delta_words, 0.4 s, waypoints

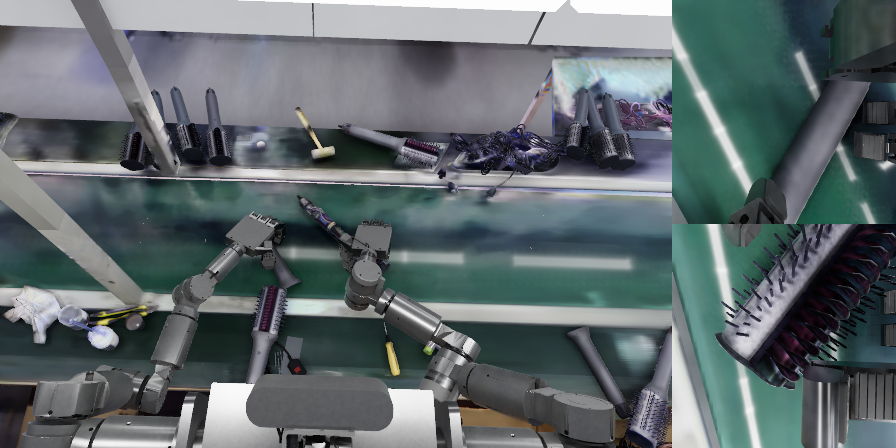R 113 1185 551, -7 98 -17, -69 -17 -71, 122, tips -61 -29 152, -100 -166 146, -77 -188 143, -6 -90 63. L -178 1195 561, 14 94 -30, 1 31 95, 82, tips -58 69 138, -75 157 130, -57 191 129, -11 105 33. Camera 1227, 2 87 48, 100 -2 0

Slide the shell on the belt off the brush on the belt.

R right 3 tipaway 0 open 2t500500500i500500500m501501500r500500500 L left 19 down 1 near 8 ccw 3 close 1t500500500i500500500m500500500r500500499
